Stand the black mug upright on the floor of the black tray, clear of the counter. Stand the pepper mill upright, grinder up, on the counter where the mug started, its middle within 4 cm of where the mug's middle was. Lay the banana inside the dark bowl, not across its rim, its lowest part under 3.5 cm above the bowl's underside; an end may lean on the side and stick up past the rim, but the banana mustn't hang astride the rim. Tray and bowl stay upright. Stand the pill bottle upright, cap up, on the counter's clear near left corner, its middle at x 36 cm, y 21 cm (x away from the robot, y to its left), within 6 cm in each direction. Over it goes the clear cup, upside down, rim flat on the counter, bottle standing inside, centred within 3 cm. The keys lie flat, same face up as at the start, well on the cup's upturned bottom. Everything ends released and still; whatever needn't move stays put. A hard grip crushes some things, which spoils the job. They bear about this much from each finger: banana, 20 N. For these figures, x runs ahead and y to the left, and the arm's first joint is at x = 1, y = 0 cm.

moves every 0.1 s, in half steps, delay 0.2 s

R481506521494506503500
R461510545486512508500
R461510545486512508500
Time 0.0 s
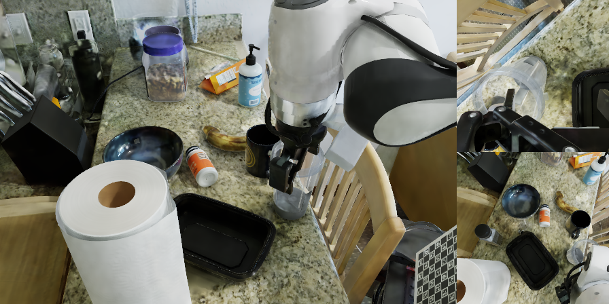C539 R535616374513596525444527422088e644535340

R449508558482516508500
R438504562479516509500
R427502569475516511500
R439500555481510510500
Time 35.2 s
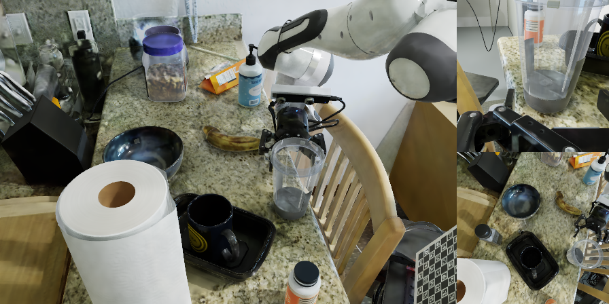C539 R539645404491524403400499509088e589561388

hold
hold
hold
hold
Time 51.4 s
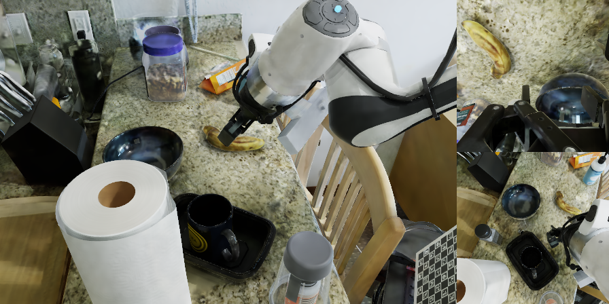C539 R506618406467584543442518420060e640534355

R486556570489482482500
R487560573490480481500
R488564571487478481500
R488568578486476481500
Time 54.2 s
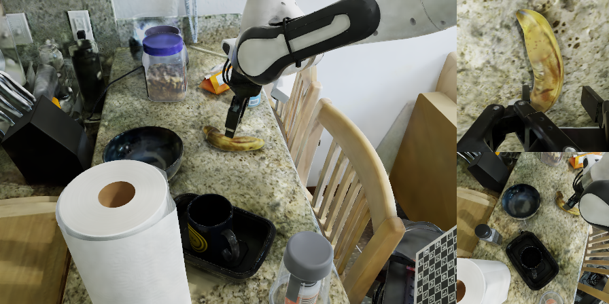C539 R507643443480598506473500404060e605542365

R502494497
R502494497
R503496495
R503496495
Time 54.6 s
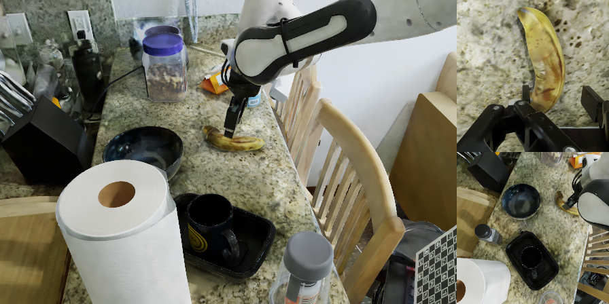C539 R506644444480598506473500404060e604542365

R505496496
R505496496
R503496495
R505498496
R505500496
R504502497
R504504497
R504504497
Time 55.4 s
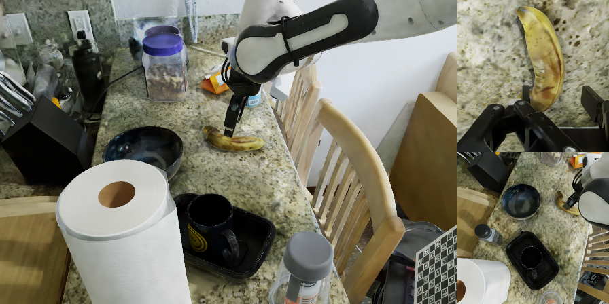C539 R506643444480598506473500404060e605542365

R504502497
hold
hold
hold
hold
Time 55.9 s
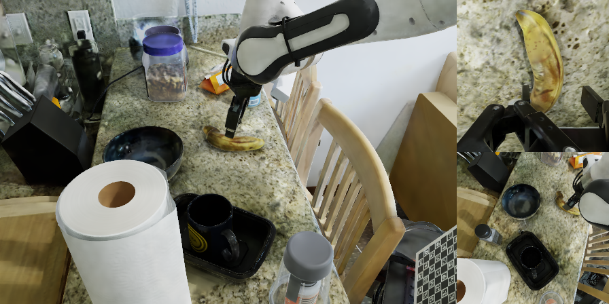C539 R507643443480598505473500404060e605542365

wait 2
R492526502
R488552505
R482570508
R479582513
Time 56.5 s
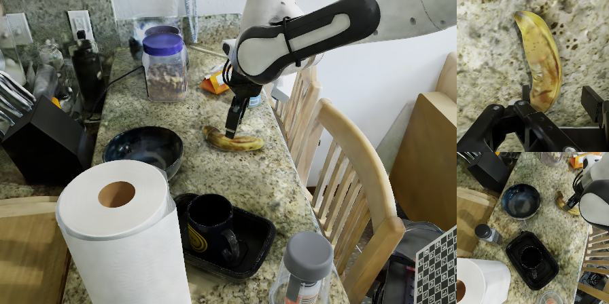C539 R507644442480598505473499404060e605542365

R480570519
R482554520
R485534519
R486520517
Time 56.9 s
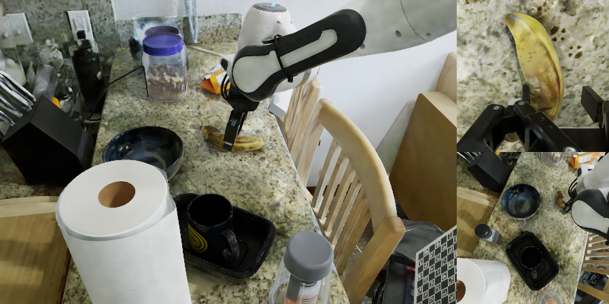C539 R506653442480598504473499404060e601544366

R487512515
R487510515
R487510515
R487512515
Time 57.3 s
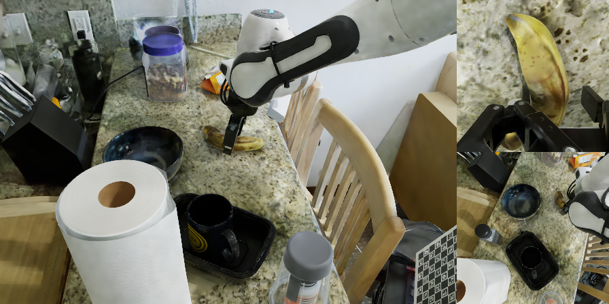C539 R506655442480598504473499404060e600545366

R488512514503500499474
R489510512503500499474
R491506509501500498476
R493500505500500500486
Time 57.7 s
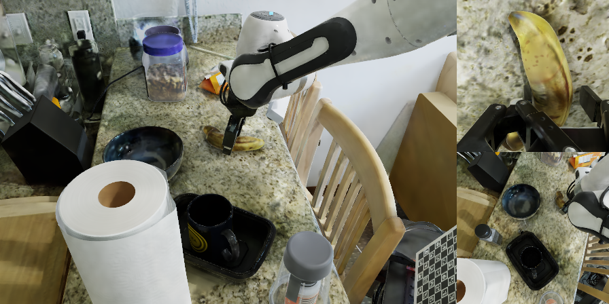C539 R505656443480598505473500404052e599545366

R494482499501496498500
R496466495500494496500
R484444488502488492500
R476424482505482487500
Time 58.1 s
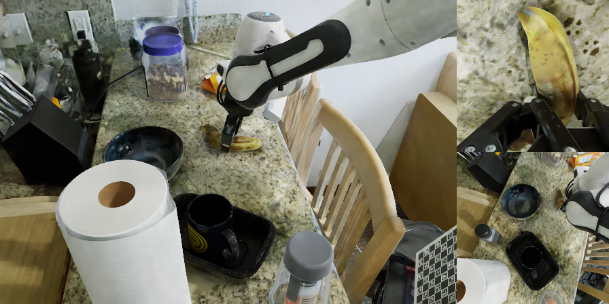C539 R503656444480598506474500404033e597546367

R484436484506484490500
R493456487505492491500
R509476491502498492500
R517486494501500494500
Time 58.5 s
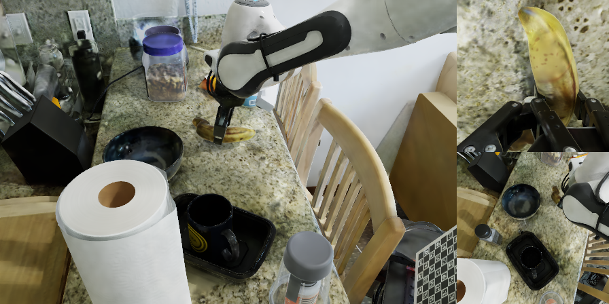C539 R498649443481598506481503402033e597546366

R517488494501500494500
R517488494
R515488494
R511486492
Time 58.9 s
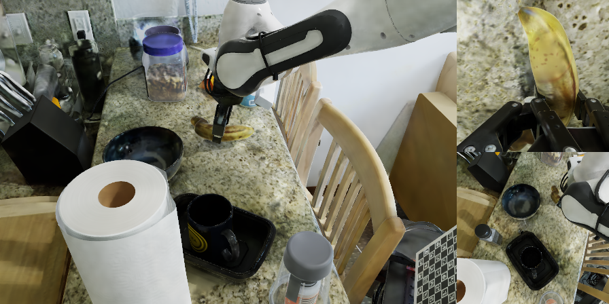C539 R498648443483598507483504402033e597546366

R508488493
R506492494
R505498496
R505502498
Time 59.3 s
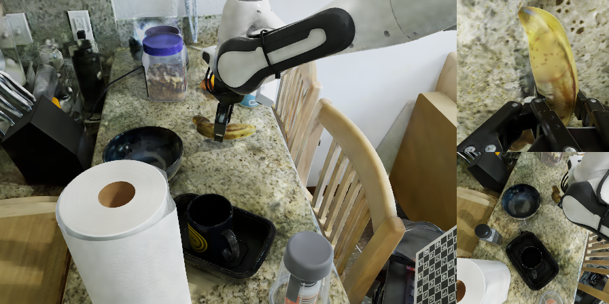C539 R499647442484599507483504402033e598546366

R505506498
R504506497
R503504499
hold
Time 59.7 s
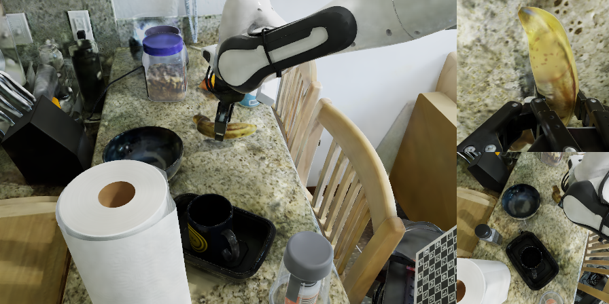C539 R500646442485599507482504402033e598546366

hold
hold
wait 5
R482480492502494497500
R463460484504486493500
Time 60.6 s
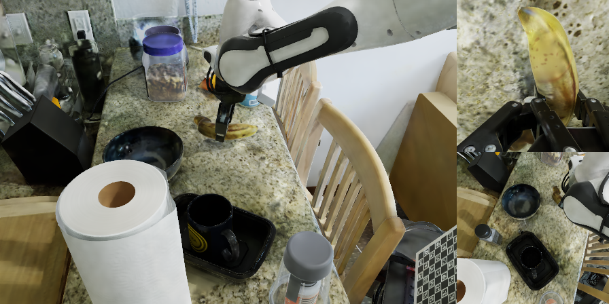C539 R500646442485599507482504402033e598545365

R433436467507478488500
R410422456507472483500
R400434453508470482500
R397458458508472482500
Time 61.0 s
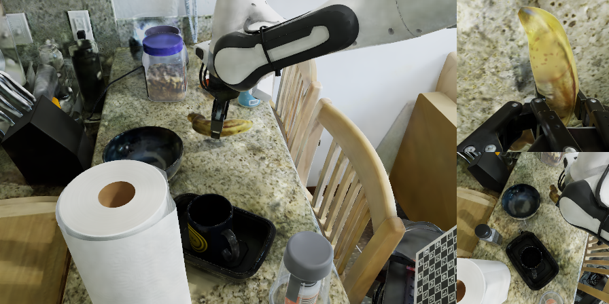C539 R496641439487599509489507401033e598546364

R403482469509474480500
R404508471509474480500
R404522471510474478500
R404528471509472480500
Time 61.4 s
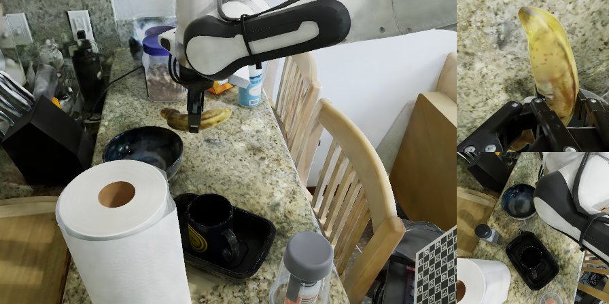C539 R483631430491599512504512401033e593549363

R405540470509472480500
R412548473506472481500
R421550477506474481500
R437544485504480484500
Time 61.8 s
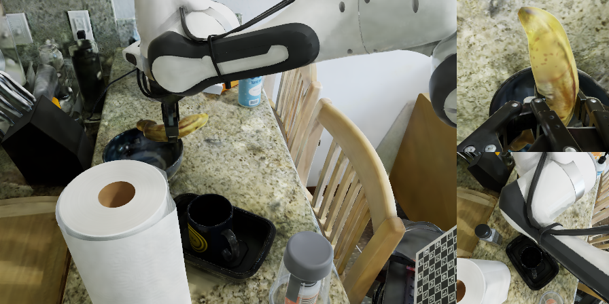C539 R472633423497599516517516403033e583556362

R451544493503482486500
R463542497502484488500
R470540499501486489500
R475538500500486491500
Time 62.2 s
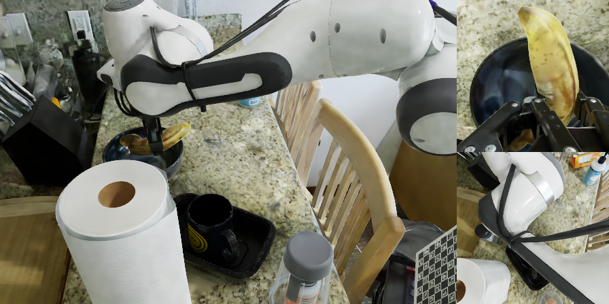C539 R464639419501598519526518405033e575564362

R479536500499488490500
R482530499499490490500
R486530501498492492500
R487532502498492495500
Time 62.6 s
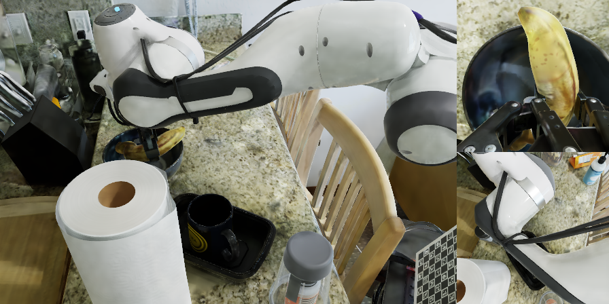C539 R462642419503598521530519407033e572568362

R491534504497494494500
R491530504498494495500
R491526504497494496500
R489522503497494496500
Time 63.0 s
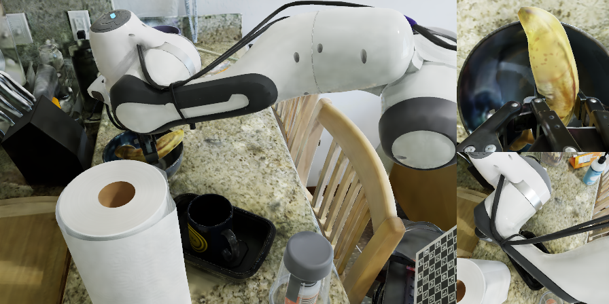C539 R461644419504598522532519407033e571569363

R489518503497494498500
R489518503497494498500
R489518503497494498500
R489516503
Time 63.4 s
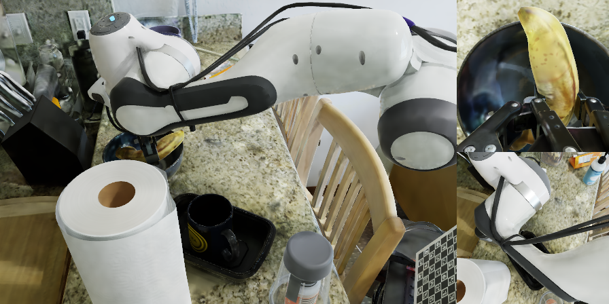C539 R462645419505597522532519407033e571570363

R491512504
R494506503
hold
R502496497
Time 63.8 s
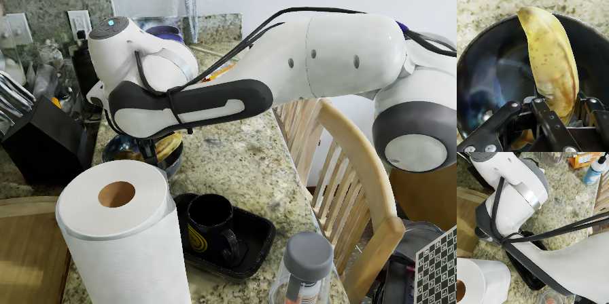C539 R460647419505598521535518408033e570572364

R503496495
R503496495
R505498496
R504500497
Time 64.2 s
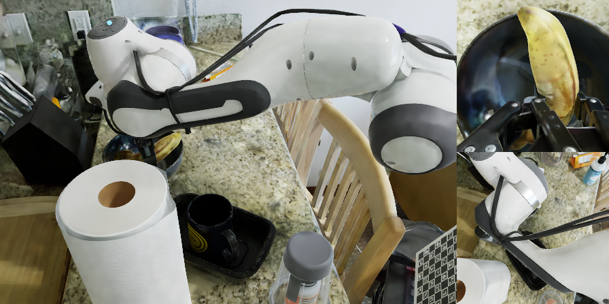C539 R460647420505598521535518408033e569573364

R504500497
R504500497
R504500497
R504500497
R504500497500502500518
R504498497500502500518
R504498497500502500516
R504496497500502500507
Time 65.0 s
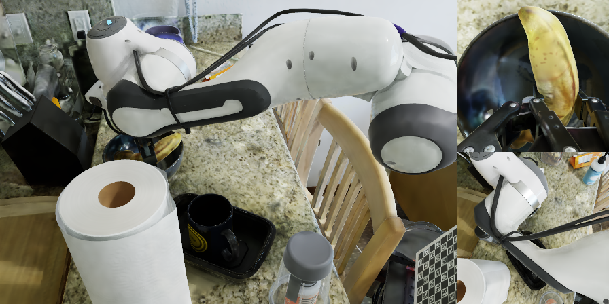C539 R460647419505598521535518408040e569573364

R503480495
R501462494
R500448484494500506500
R497440477490500513500
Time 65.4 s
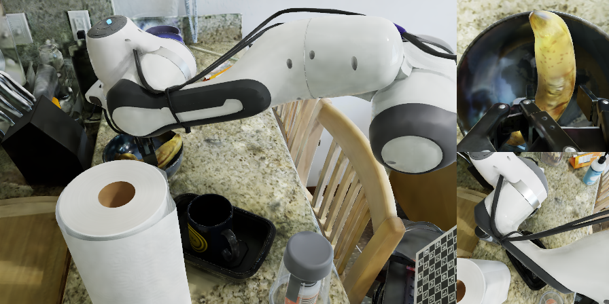C539 R460646419505598521535518408052e570572364

R496442461487500520526
R500448452485500523526
R499446424481498530523
R500442402478496536514
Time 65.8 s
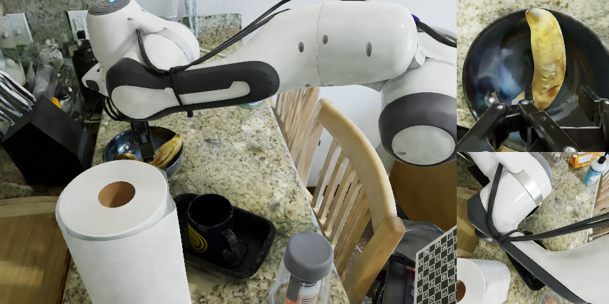C539 R459638416500598517534517407059e572568364

R504434383474494538505
R510428372472494537500
R513426370472494537500
R514426373472492537500
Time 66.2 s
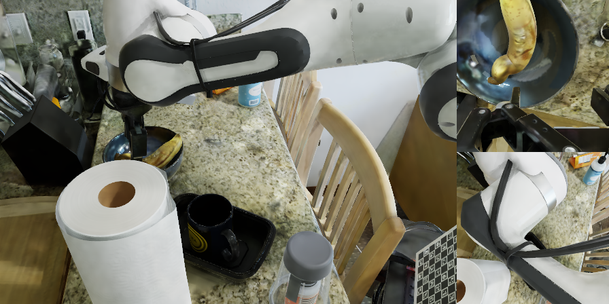C539 R455628403482598506533512406078e581557361

R514432382472492537500
R511438390473492535500
R513460424481494526500
R514480455488496516500
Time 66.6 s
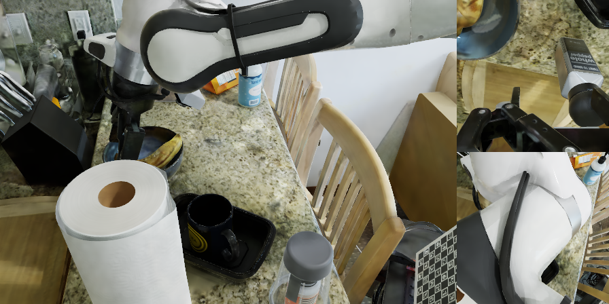C539 R454615382464593490535504406078e593548358

R509496480493498512500
R504502489497498510500
R502502492497500510500
R500500491497500510500
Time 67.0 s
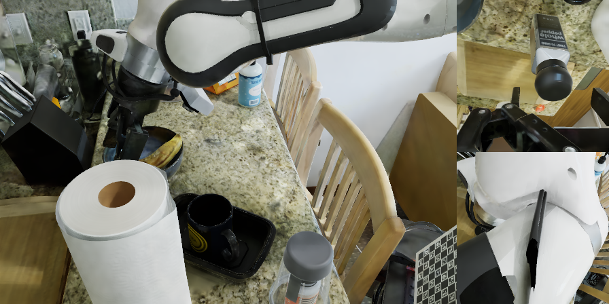C539 R455610373457589483537500407078e599544356

R500498496498500508500
R502498501499500506500
R503500506
R502502508
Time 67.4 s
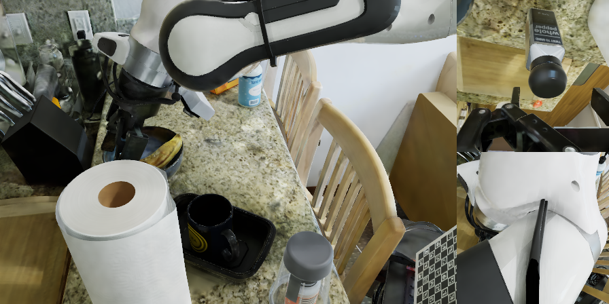C539 R454610370455588481537499407078e600543356

R502502508
R502502508
R502502505
R503500504
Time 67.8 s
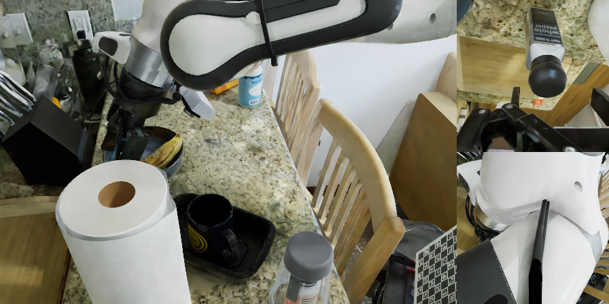C539 R454610371455587481537499407078e600543356

hold
hold
hold
hold
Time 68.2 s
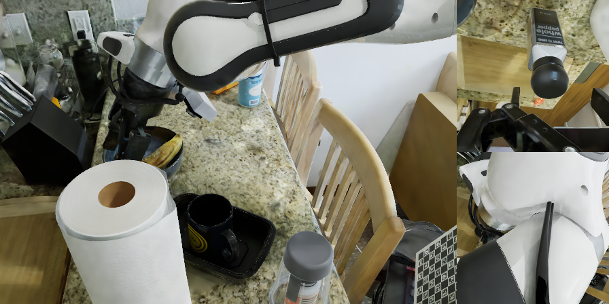C539 R455610371454587481537500407078e601543356

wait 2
R484524496
R472548489
R460568485
R451580486
R453568490
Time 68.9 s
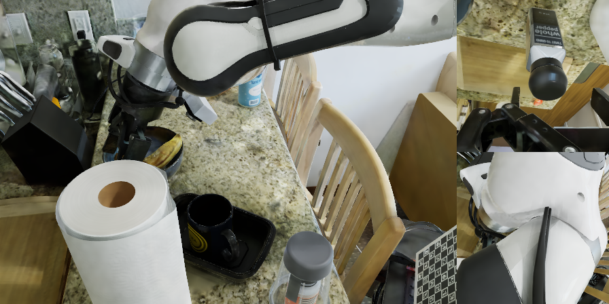C539 R454612370453586481537500407078e600543356

R460552494
R467528498
R473510499
R477500501
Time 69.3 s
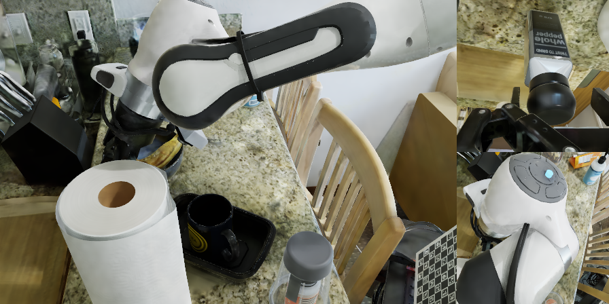C539 R451622368454587481537499407078e595546356

R477498501
R477498501
R479500500
R479504500500498500460
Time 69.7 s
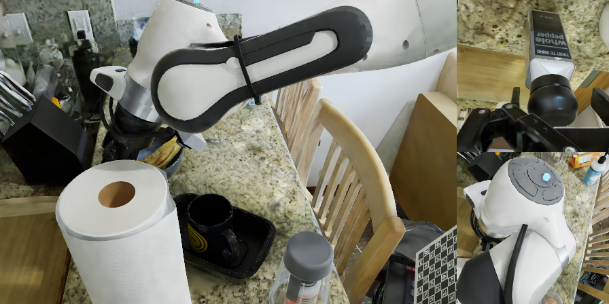C539 R450623368454587481537500407078e595546356

R485506498500498500460
R489506499501498498460
R497502498501498498460
R503480499501502498460
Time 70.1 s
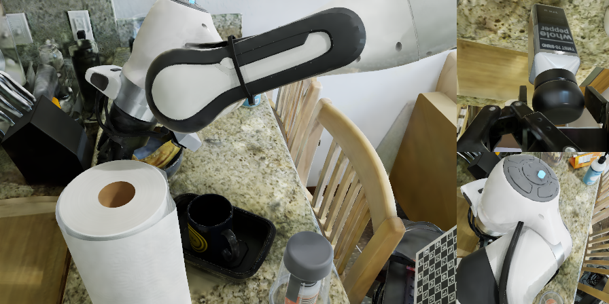C539 R448623369453586481537500407061e593547357

R509464505501506498460
R525442521501512498460
R539424538501518498460
R542436535501518498490
